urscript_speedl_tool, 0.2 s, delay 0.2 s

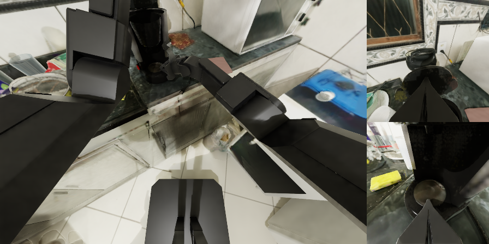R -107 361 518, -79 39 47, 52 1 86, 0. L -176 39 631, -14 24 96, 99 1 14, 0. Base. Camera 579, 0 86 51, 100 0 0

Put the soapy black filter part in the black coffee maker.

speedl(in_tool([-0.017, 0.027, -0.058, -0.04, -0.23, 0.02]), a=5) # right
rq_move(255) # right
speedl(in_tool([-0.063, -0.015, -0.129, -0.01, -0.02, -0.06]), a=5) # left
rq_move(255) # left
set_base([0.002, 0.001, 0.00])
